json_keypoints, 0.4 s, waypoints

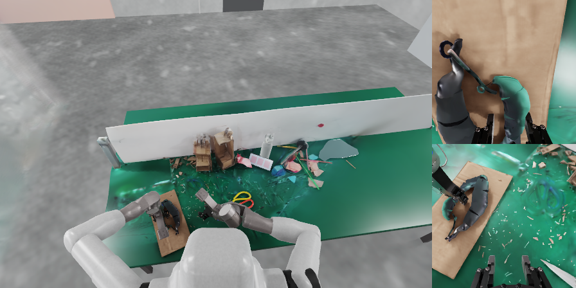R 403 45 147, 47 48 -74, 71 -70 0, 40. L 429 280 20, 10 3 -99, -30 95 0, 43. Camera -89 5 1236, 65 -4 -76, -8 -100 -1
{"right": {"points": [347.2, -12.2, 236.5, 381.8, 66.1, 147.3, 424.4, 24.4, 147.1]}, "left": {"points": [416.8, 276.2, 139.6, 419.7, 309.9, 20.2, 438.8, 249.6, 20.4]}}

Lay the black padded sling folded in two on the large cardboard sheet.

{"right": {"points": [347.1, -12.3, 236.6, 381.8, 66.1, 147.4, 424.6, 24.0, 147.3]}, "left": {"points": [411.7, 286.6, 204.4, 414.5, 320.8, 85.1, 434.0, 259.6, 85.2]}}
